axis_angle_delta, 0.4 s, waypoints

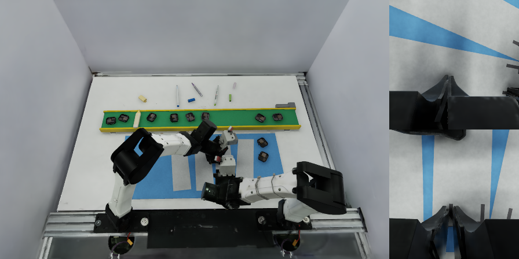R 148 -85 22, 72 -1 -69, 1 -100 2, 3. L 246 -92 22, -5 -76 -64, -95 -16 26, 0. Camera -162 26 962, 52 0 -86, -1 -100 -1

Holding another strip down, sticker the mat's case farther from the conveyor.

right position: -0.2 -0.2 2.9; rotation: -0.14 0.99 0.04 1.4; gripper: 0.0
left position: -0.2 0.2 -0.3; rotation: 0.86 0.50 -0.06 0.9
